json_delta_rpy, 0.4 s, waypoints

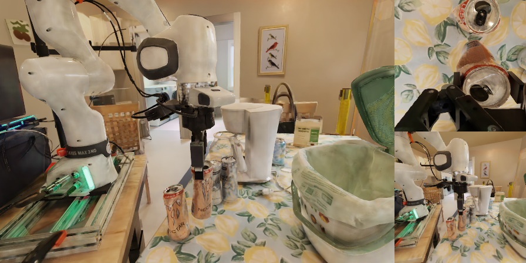R 331 -183 200, -1 0 -100, 23 97 0, 60. Camera 276 -625 426, 11 96 -27, 99 -13 -5

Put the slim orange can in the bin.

{"arm": {"position": {"x": 98.5, "y": -9.7, "z": 109.8}, "rotation": {"roll": -1.0, "pitch": -4.7, "yaw": -0.3}}}
